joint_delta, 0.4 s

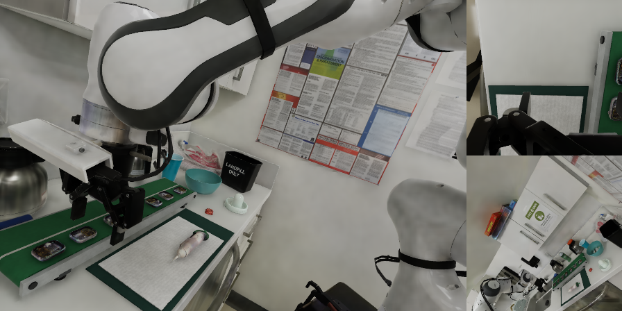R joints 72 17 -26 -118 9 133 102, 401 427 157, 0 0 -100, 89 46 0, 88. Camera 35 532 432, 69 -69 -23, -63 -72 29

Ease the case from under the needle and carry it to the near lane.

done
